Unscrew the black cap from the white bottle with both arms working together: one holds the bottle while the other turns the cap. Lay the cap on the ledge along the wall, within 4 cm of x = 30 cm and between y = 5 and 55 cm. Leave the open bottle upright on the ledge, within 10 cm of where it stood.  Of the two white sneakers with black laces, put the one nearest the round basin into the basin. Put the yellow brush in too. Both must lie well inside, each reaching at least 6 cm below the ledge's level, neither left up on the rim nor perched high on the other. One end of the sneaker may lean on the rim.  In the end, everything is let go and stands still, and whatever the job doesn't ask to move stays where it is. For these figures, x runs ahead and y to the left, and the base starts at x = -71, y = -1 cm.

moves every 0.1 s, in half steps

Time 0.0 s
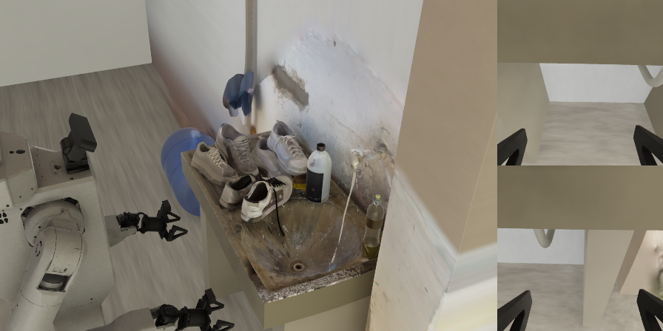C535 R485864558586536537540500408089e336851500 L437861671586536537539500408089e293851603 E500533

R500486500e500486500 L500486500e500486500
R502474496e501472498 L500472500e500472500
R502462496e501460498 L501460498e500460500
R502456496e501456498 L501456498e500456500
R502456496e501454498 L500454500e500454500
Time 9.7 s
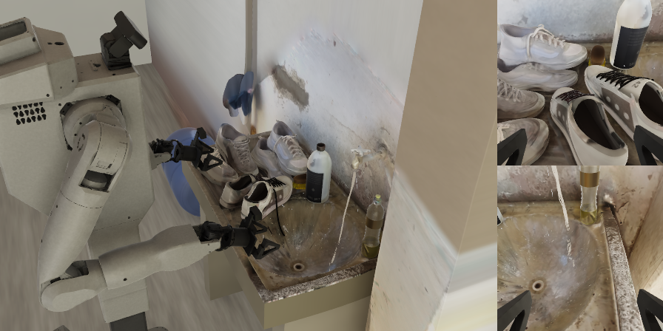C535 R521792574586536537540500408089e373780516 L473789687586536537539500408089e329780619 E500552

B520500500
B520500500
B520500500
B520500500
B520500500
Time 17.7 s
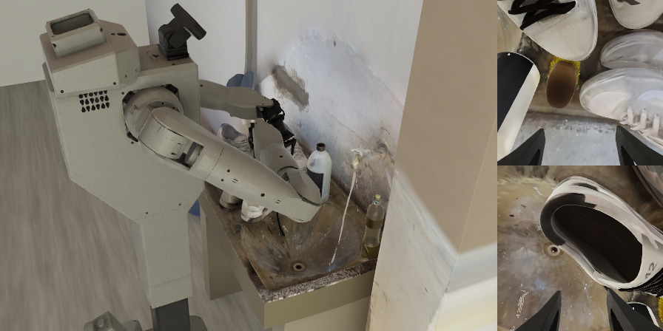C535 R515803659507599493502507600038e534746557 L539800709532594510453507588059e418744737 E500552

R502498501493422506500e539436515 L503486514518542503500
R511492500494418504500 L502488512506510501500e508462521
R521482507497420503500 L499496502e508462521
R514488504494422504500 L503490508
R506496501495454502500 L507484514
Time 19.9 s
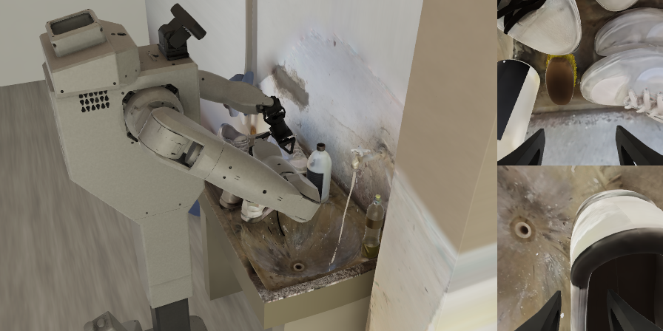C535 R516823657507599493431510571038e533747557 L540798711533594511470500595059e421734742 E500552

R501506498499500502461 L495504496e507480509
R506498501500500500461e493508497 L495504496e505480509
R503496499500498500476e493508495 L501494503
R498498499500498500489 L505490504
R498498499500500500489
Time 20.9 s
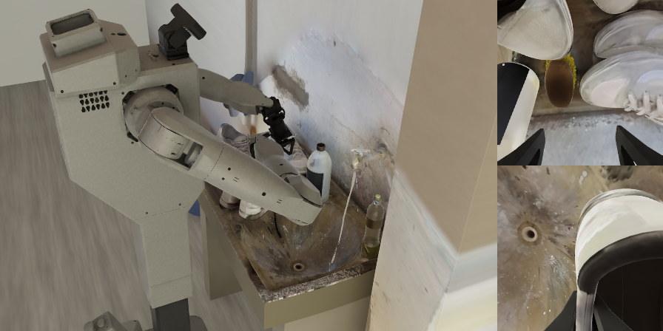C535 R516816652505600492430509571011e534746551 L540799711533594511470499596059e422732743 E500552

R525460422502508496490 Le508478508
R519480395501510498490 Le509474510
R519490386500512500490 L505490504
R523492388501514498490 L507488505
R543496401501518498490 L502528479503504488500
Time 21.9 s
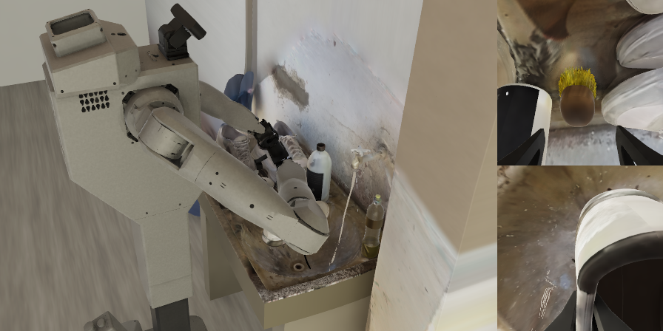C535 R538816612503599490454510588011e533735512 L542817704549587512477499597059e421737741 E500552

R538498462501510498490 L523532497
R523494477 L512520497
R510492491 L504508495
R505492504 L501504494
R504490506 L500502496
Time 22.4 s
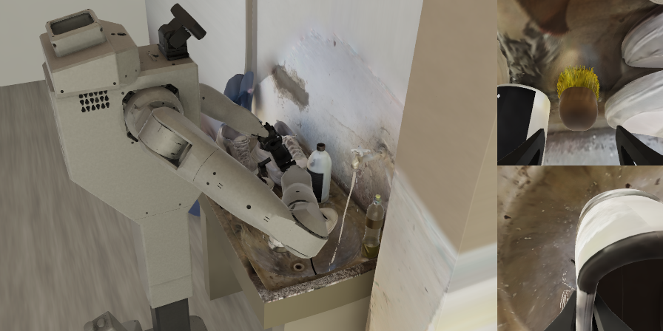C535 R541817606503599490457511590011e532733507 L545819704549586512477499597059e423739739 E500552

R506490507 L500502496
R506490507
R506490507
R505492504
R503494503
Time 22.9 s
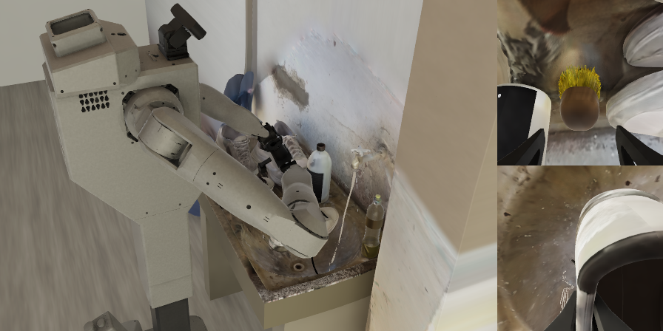C535 R542817607504599490457510590011e532734508 L546819704550586512477499597059e424739739 E500552

R501494503
R501494503
R501494503
R499496502
R499496502
R499496502
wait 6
R501528498
R500558500
R495580496
R494562489495500502490
R491560490e480534511 L512516503
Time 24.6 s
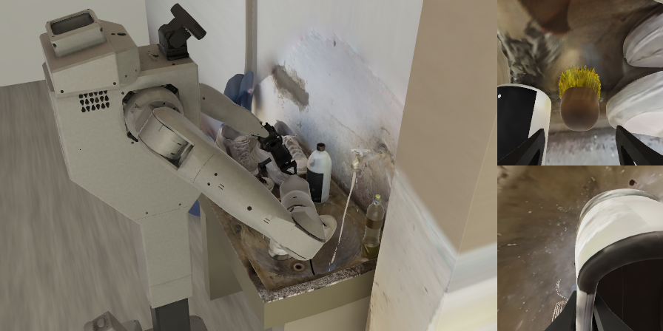C535 R542827607504599491456510589011e530738510 L546819704550586512477499597059e424739739 E500552

R502566496e478538515 L524532506501498498500
R501580498 L530544506
R490562489496502505490 L519528497
R491554492 L516532498
R500558496 L521542502
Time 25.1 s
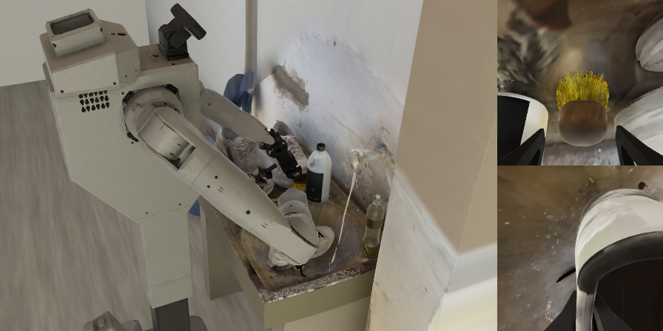C535 R541842608503600491456510589011e527745513 L552828706551585513476500597059e429743735 E500552

R504550500 L518540510
R496540489e482524507 L512528497
R495522491497502501527e485516500 L506510496500500500460
R495512491498502499527 L501504498500500500460
R496508489497502501522 L497502501500500500460
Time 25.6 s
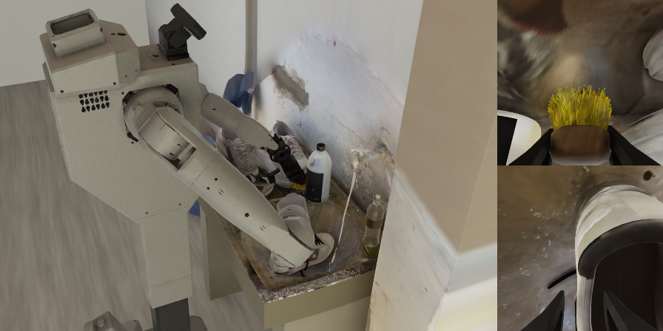C535 R542847609504600491456510589034e525748515 L555833706550585513476499597044e432745733 E500552

R497508488 L497500501500500500460
R495510487 L496500500500500500460
R495510487 L496500500500500500460
R497508488
R495458496 L485474496
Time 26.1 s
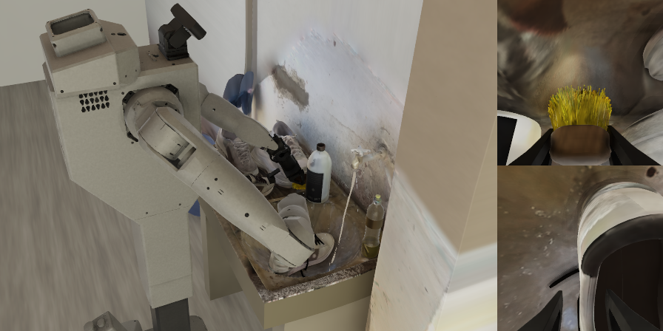C535 R542847608504599490457511590036e525748515 L555832705551585513476499597044e432745733 E500552

R495412502 L473446491
R500396504 L460446483
R522402501 L456456490
R518416488 L456464485
R505448489 L471478487
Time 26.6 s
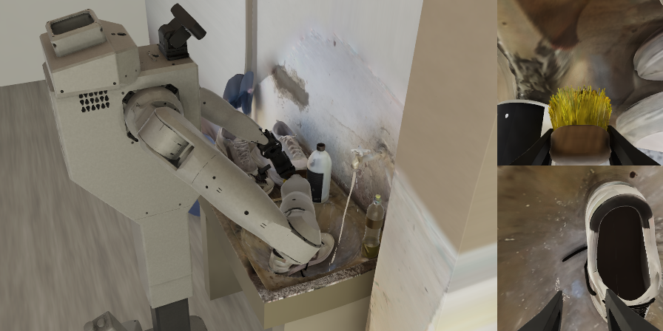C535 R544826608504599491458510590036e528741510 L544824700550586512477499597044e424742737 E500552

R505454489 L470484485
R506452485 L467482486
R505448489 L463482480
R517452490e499482482 L466488488e472500503
R512462492e497488486 L475488492e478502501
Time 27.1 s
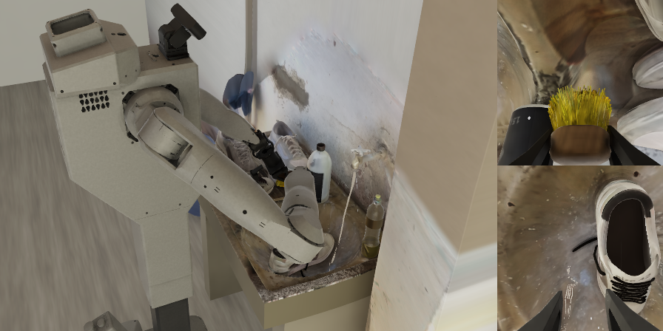C535 R547816606505599491458510590036e529737506 L537822696550586512477500597044e419741738 E500552

R499476493 L481492494
R491486490 L485492494
R497484492 L490488498
R501480494 L490488498
R500480496 L490490498
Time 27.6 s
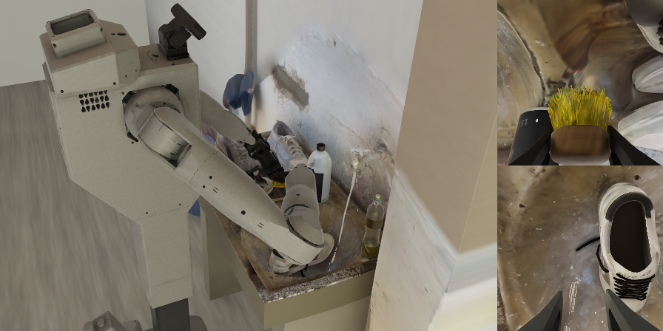C535 R546814604503599490457510590036e529735504 L534822694550586512477500597044e417741739 E500552

R503478497 L490490498
R503480497 L491490496
R501486498 L494492499
R498490499 L497492501
R497494501 L501494503
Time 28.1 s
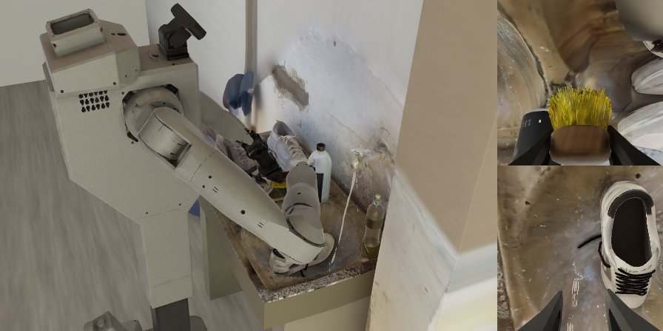C535 R547811603504599490457510590036e529734503 L532821693550586512477500597044e415741739 E500552

R497494501 L501492503
R497494501 L501492503
R497494501 L501492503
R498494499 L501494503
R500494500 L501496503
R500496500 L502496501
L502496501
L502496501
L501496503
L502496501
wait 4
R503490503508496492540 L497504455504490506490
R507484509515492485540 L494512413509480510490
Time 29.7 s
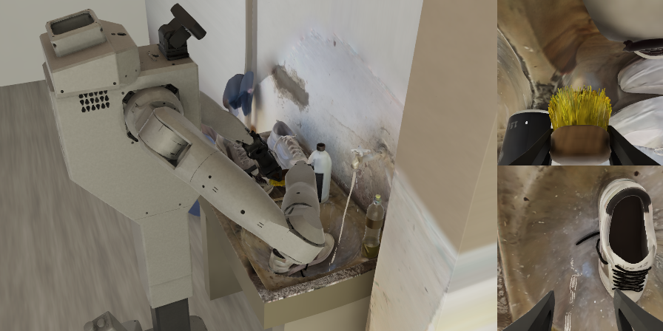C535 R547810605507600494455509589060e529734503 L531821695546586522469493595044e417742738 E500552

R505488504509494489539 L499510402501490507490
R502492501508494491520 L501516383497494507490
R499496502507496494508 L497512437501492507490
R500492500508496491500 L499520432503486508490
R503494499505498493500 L497514442502490505490
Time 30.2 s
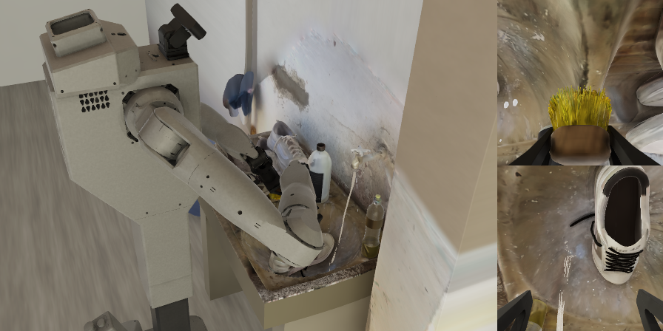C535 R549807606516599502451506587088e527732499 L531824676539588528460488591044e427753727 E500552

R503490503511496490500 L502524420503488508490
R501492503507498494500 L498520434501492507490
R502490501508496491500 L500532415505486509490e540554422
R506486507514492487500 L500546400505484509490e544560404
R505482509519490482500 L499568386506480511490e552566385
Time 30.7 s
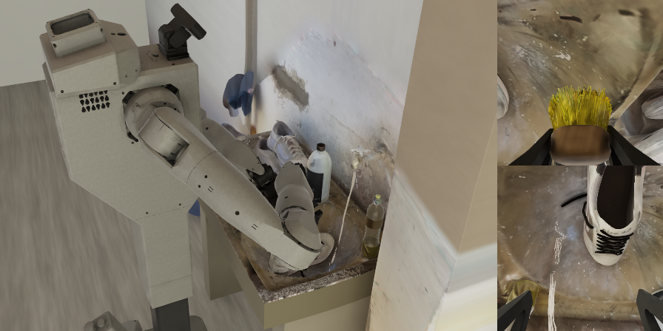C535 R550804609525596515446501584088e526731495 L531831662530588538450481584044e435764713 E500552

R506484502516492483500 L502586396502488510490e541554396
R505486504516492483500 L505600424501492507490e530542411
R506484507516492483500 L501610457
R504484506516492483500 L494608480
R504486506515492485500 L494586498
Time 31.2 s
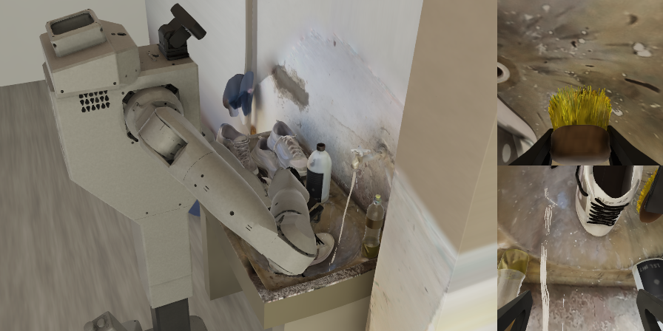C535 R552799612537588530440498580088e522729489 L533852648525589539447479582044e441772696 E500552

R504486506517492486500 L496566494
R506484507518492484500 L498538490
R507484505516492483500 L503522488
R504486506516492483500 L498510495500500500519
R503484508516492483500 L497504497500500500519
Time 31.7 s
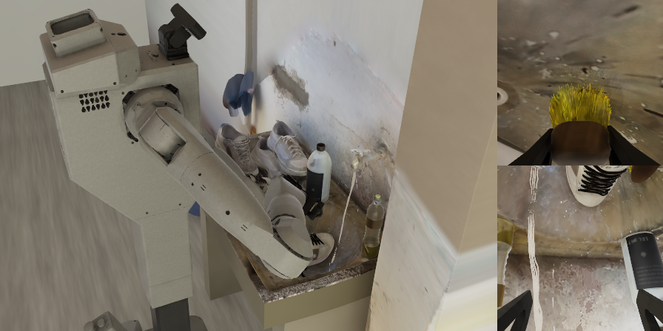C535 R554794615547574548433495574088e519727484 L533861647525589539446479582051e442774692 E500552

R503484508518492484500 L494504498500502500518
R504484506518492484500 L494504498
R505486504516492483500 L493458501
R504486506515490485500 L491414505
R505486509515490485500e481504488 L499388517495506502500
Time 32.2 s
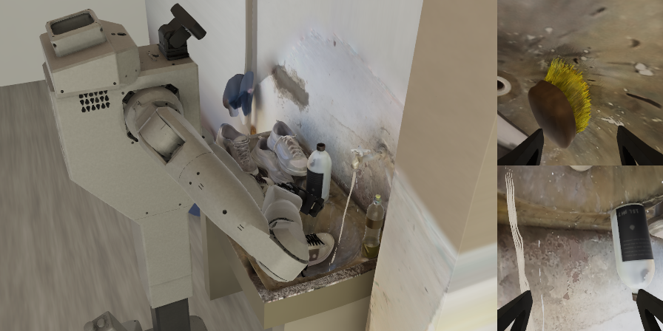C535 R555789619552558563425494566088e516726481 L531852647524589538448479583061e441772696 E500552

R510484507516492483500e483506488 L517382531492508499500
R507492503516494483500 L524378550490512498500
R506498501515492485500 L525382554487514499500
R510492502516492483500 L525384554485514500500
R514488504516492483500 L526384555485514500500
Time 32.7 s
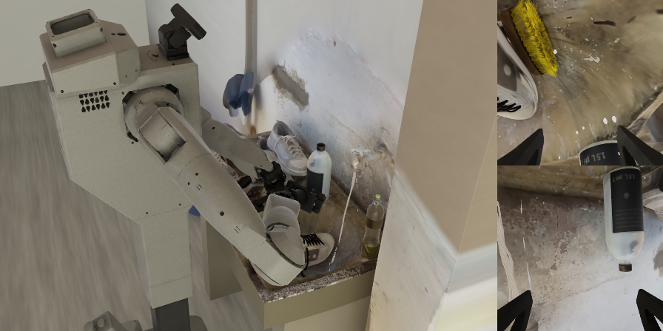C535 R556784622553538576419496559088e514727479 L536825656527593525456489589061e439762712 E500552

R511490505516492483500 L525382552487516501500
R511490505516492483500 L526382551487516499500
R508492512515494485500 L531382550488514502492
R508492521514494487500 L533384549489512506492
R501496553510494491500 L542384549491510511495
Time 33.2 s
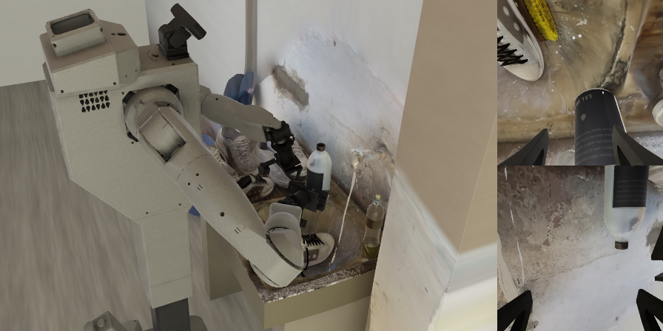C535 R558780625553520583416500554088e514730481 L543798667524597510467499594053e442749725 E500552

R498502580507496494500 L548384545494508515500
R492502610 L556384546495506517500
R492502625 L560384543495506517500e579392530
R493502628 L565392537495506515500e580384526
R499504624 L570392545497508518500e582374522
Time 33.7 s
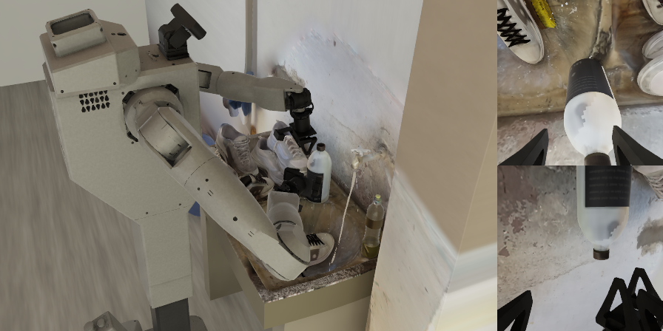C535 R556782650551518584415500552088e520742499 L553776677511599504471499596053e455733730 E500552

R504512611 L584410554497506516500e581386509
R512516599e530524596 L602420562498504510500e581394498
R517520577e529510578 L595448552e567416492
R522514564 L579480539e552438490
R523504538 L540502517
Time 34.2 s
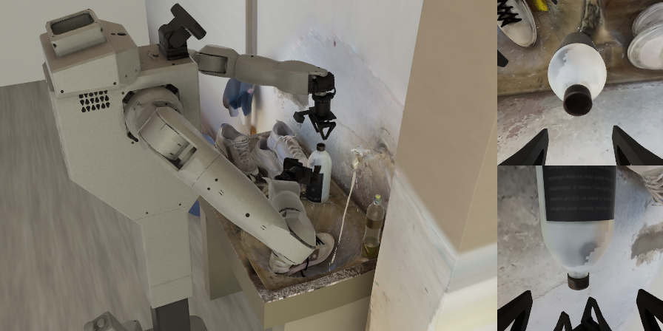C535 R558786670551517585414500551088e526749518 L569767688505600503472499596053e467717730 E500552

R515506522 L509516500
R508506506e512488512 L497516492e503484503
R508504501e510488507 L495512496e502480505
R511496500 L501494503
R511494500 L506484501
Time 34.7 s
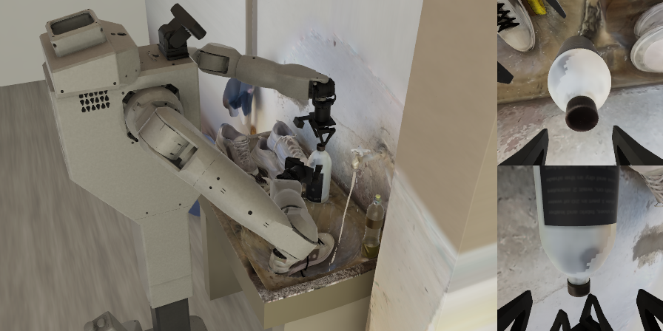C535 R559787672551517585414500551088e527748521 L568772686504600503475498597053e468716730 E500552

R507500499 L504488500
R505502498 L501496498
R505502498
hold
hold
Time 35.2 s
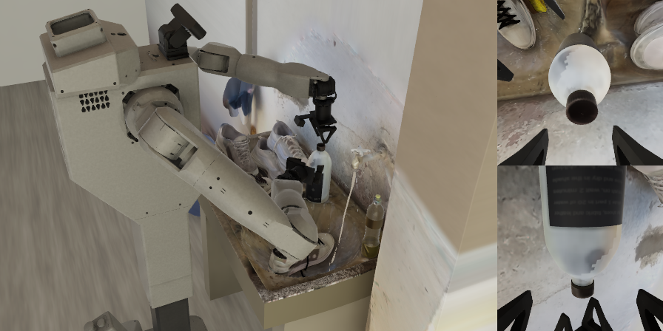C535 R560787671551517584415500552088e528748521 L569771686504600503474498597053e468715730 E500552

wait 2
R516502524 L500502500
R533506549497500501500 L499508502
R539504567 L497514503e501478507
R534494572 L497518503e501472509
R530498561e519492563 L500510511
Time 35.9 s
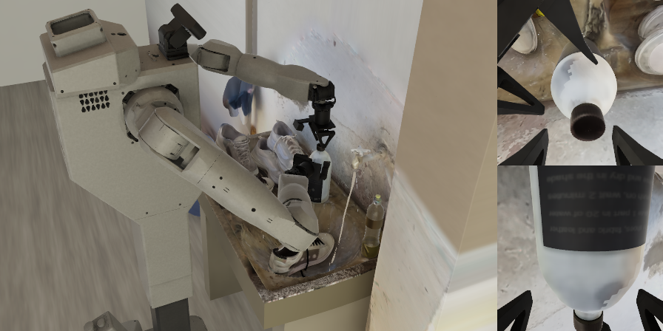C535 R568790682552518584415501553088e529750532 L568775685503600502475499597053e469713731 E500552

R525506548e516490553 L504506511
R517502531 L503514508
R514496519 L500524504e501492503
R505498509502500501484 L497526501e502488501
R503498503502500501484 L500514504
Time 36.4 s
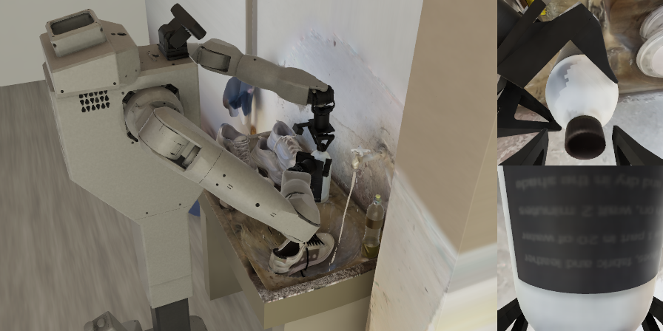C535 R570792688551518584414501552086e531749539 L568780686504600502475499597053e469712731 E500552

R504498502500500500486 L505502504501500498460
R504496500500500500488 L506496502501498498460
R505498498500500500488 L501496503500498500460
R505498498500500500488 L502496501500500500470
L502498501500500500470
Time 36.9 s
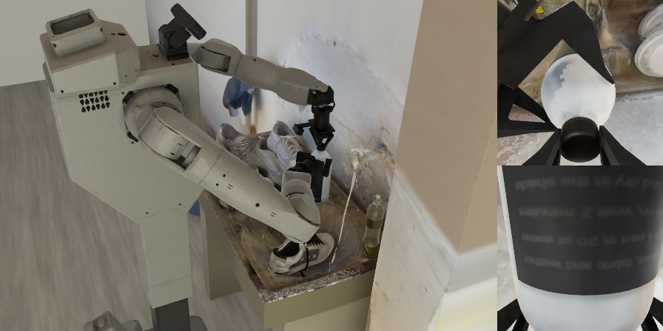C535 R570792688551518584414500551085e531749539 L569780687504600503474498597031e469712731 E500552

L502498501500500500470
L499498502498472499490
L500498500496444498490
L500496500496414498490
L501496498494398498490
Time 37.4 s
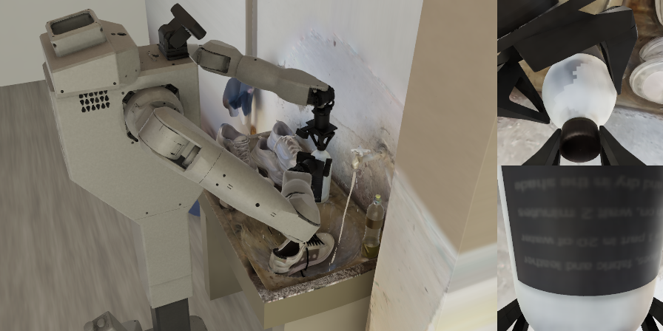C535 R570792688550518585414501551085e531749539 L569780687504600502443500582031e469713731 E500552

Re507490503 L501496498494384498490
Re507490503 L500496500494374498490
R502494501 L498496499494392498490
R500494500 L498494499496412498490
R500494500 L498494499496430500490
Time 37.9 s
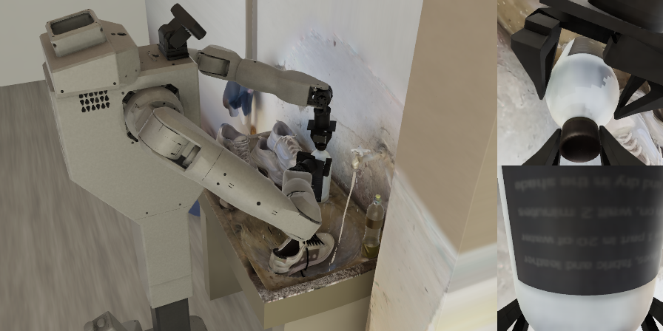C535 R570792688550518585414501551085e532748539 L569780687505600503401504514031e468718729 E500552

R499494502 L499492497496448500490
R497494501 L497496497498460499490e501492503
R497496501 L496500498498462499490e501490503
R497498501 L500492500498462499490
R497498501 L498490499497460501490
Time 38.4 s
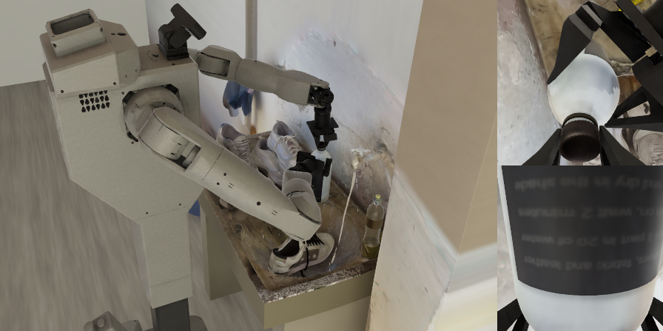C535 R570792688550518585414500551085e532748539 L569779687505600503403505475031e468718729 E500552

R497498501 L496488498497464501490
L496488498498470499490
L497484497500486500490
L497482497
L500478500
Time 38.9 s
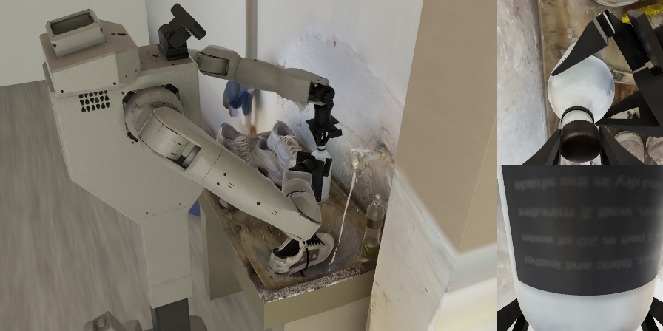C535 R570792688550518585414500551085e532748539 L569775686504600502409505459031e468717729 E500552

L502482501
L499484502
L499484502
L499480502
L501478503e502472510
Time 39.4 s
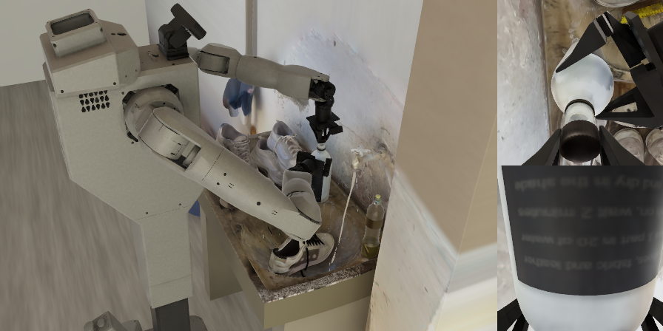C535 R570792688550518585414500551085e532748539 L569772686504600502409505459031e468716730 E500552

L499484502e501474507
L502486505
L500494504
hold
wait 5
L486496522500530500490
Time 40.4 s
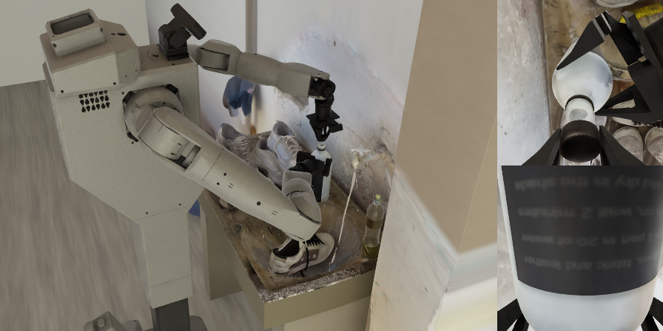C535 R570792688550518585414500551085e532748539 L569770686505600502407505463031e468712731 E500552

L472494545502562501490
L470496570504576502490
L476500581506574501490
L490512585506580501490
L499522589506584502490
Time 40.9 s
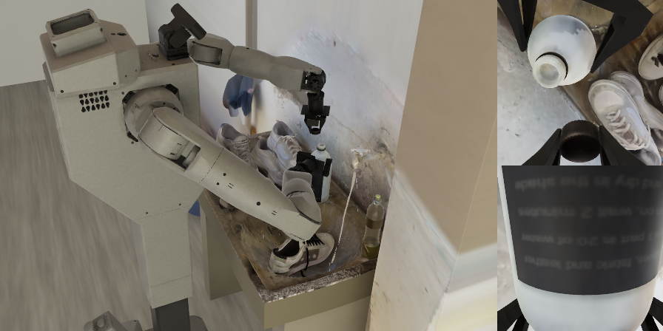C535 R570792688550518585414500551085e532748539 L564771699505600502402505520031e461709738 E500552

L506540587503586499490
L508554582501590498490
L505584563494588493490
L503610543489586491490
L497636518484580491490e486558487
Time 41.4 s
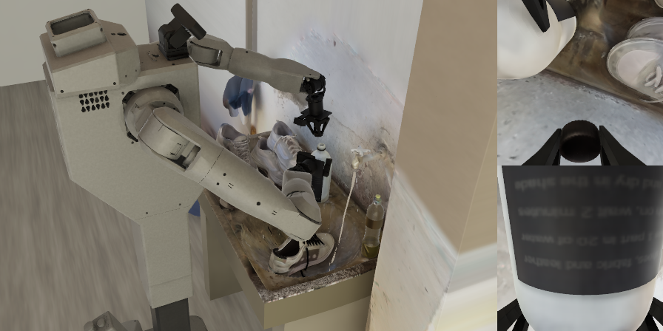C535 R570792688550518585414500551085e532748539 L569785713513599494439513578031e458712738 E500552

L488652503483570493490e494568478
L486654492487544499490
L497642477491528501490
L507628464497514503490
L510618463
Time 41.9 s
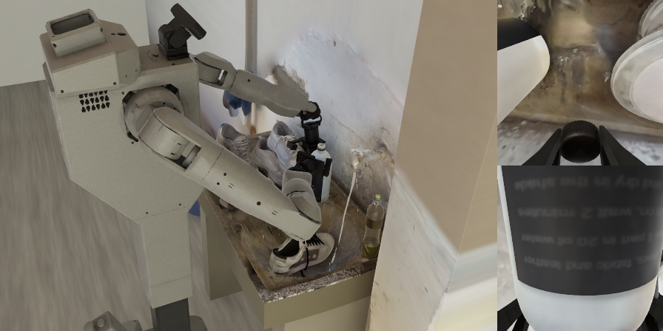C535 R570792688550518585414500551085e532748539 L568815714513598484464520591031e459725732 E500552

L512600466
L510586476
L505562483
L503542488
L502524490
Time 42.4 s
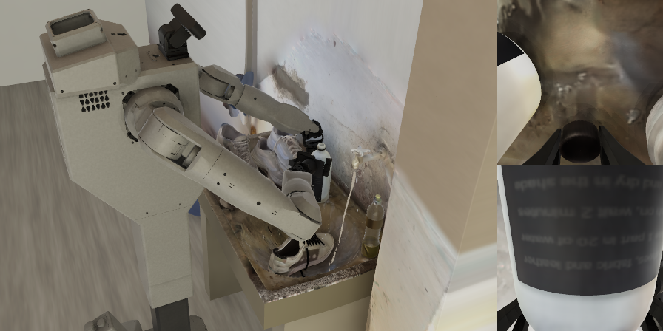C535 R570792688550518585414500551085e532748539 L570834709512598483465520591031e465734722 E500552

L503514497
R500498500500500500514 L502506496500500500514
R500498500500502500505 L500504496500500500513
L497502497500500500512
L497502497
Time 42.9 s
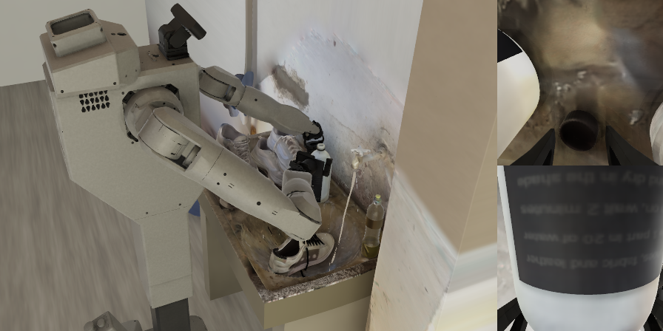C535 R570792688550518585414500551088e532748540 L571835709513598483464521591042e466735721 E500552

L497502497
L497502497
hold
R490482483 L493466506
R480466465 L488430512
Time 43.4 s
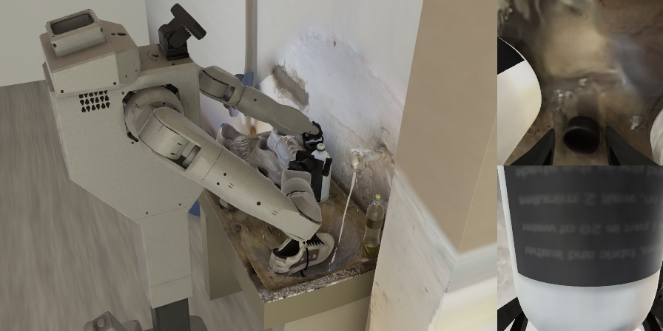C535 R569790687551517584415500552088e532747537 L569834707511598484465519592042e464734723 E500552

R466460437 L476402509
R466464418 L471388522
R461462403 L455388513
R461462398 L440394507
R461458403 L435400500e434438563
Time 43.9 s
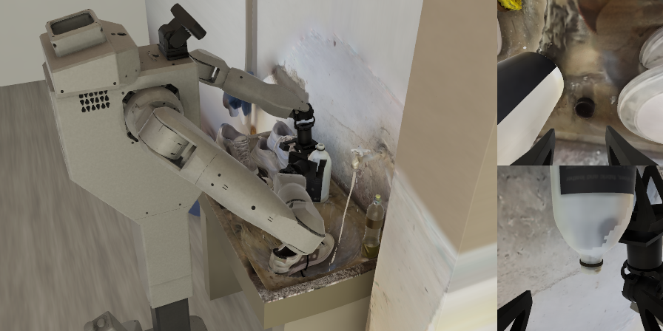C535 R562780670552517584415500552088e532742519 L559813707511598483465520592042e452724736 E500552

R468456408 L438406502e438440554
R478460434 L460418507
R487470455 L472444505
R493486480 L486474507
R490490498 L497488501
